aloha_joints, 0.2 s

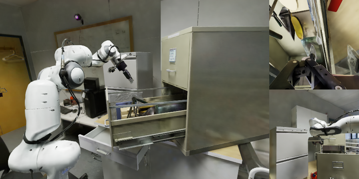R joints 34 13 -24 -75 -25 98 69, 668 20 437, 28 -44 -85, 84 54 -1, 66. Camera -175 -544 633, 81 53 -24, 53 -84 -5
[0.589, 0.229, -0.423, -1.303, -0.432, 1.714, 1.199, 0.73]

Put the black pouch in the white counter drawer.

[0.514, 0.197, -0.430, -1.317, -0.336, 1.718, 1.064, 0.72]
